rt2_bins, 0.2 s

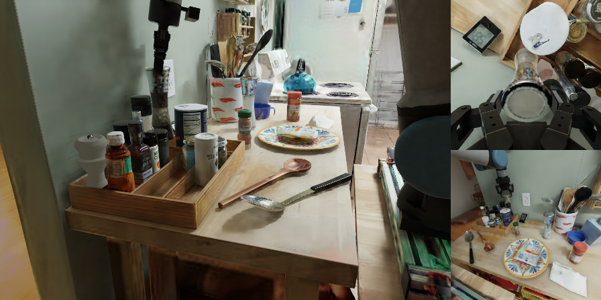R 651 10 244, 15 13 -98, -64 76 1, 61. Camera 128 645 311, 44 -84 -34, -89 -46 0

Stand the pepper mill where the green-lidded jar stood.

0 128 128 129 128 128 128 192
